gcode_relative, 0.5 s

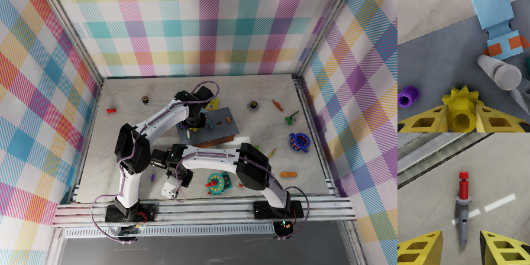R 119 97 60, -3 4 -100, 45 89 2, 32. L 347 34 132, 26 -3 -97, -9 -100 0, 22. Camera -162 21 959, 49 -1 -87, -2 -100 -1

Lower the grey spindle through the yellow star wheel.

T1 G91 G1 X19.4 Y-8.0 Z-23.1 A-0.1 B0.4 C-0.8 S33.0
T2 G91 G1 X0.0 Y0.0 Z0.0 A0.0 B0.0 C0.0 S0.0
